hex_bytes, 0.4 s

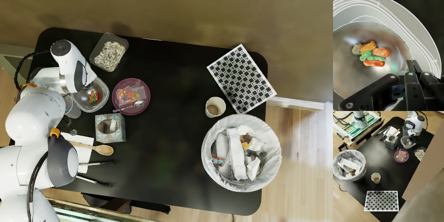R -363 1116 391, 0 100 0, 2 0 100, 3. Camera 1188, 0 98 22, 100 0 0

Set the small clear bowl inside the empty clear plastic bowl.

80F8037FB7F8807804CEE
